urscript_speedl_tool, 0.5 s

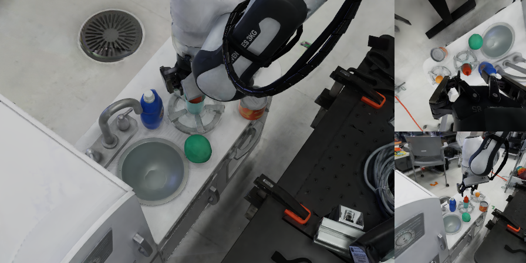R -4 921 514, -1 100 3, -91 0 -42, 66. Camera 1077, 0 92 40, 100 0 0

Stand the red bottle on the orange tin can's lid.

speedl(in_tool([-0.023, -0.009, 0.012, 0.00, 0.00, 0.07]), a=5)
rq_move(61)
